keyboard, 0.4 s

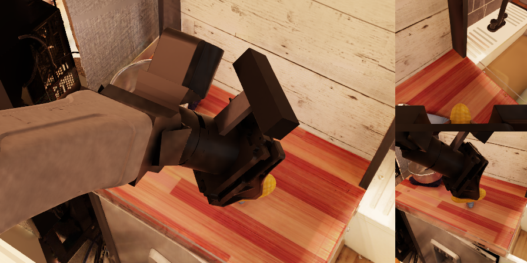R 62 544 313, 73 65 20, 27 -1 -96, 24. Camera 608, 0 81 58, 100 0 0

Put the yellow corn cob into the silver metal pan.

> a33 r15 w45 q10 x24
